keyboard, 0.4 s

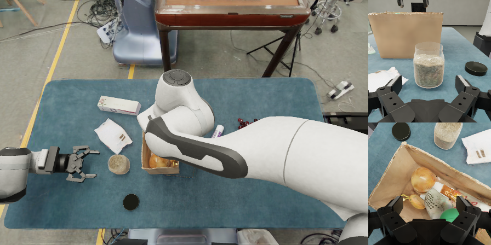R -90 705 233, -22 96 -17, -53 3 85, 85. L -364 819 170, 97 26 3, 3 -1 -100, 85. Camera 889, 0 92 40, 100 0 0

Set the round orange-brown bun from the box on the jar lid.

R> a2 r1 s12 k1 q3 j2
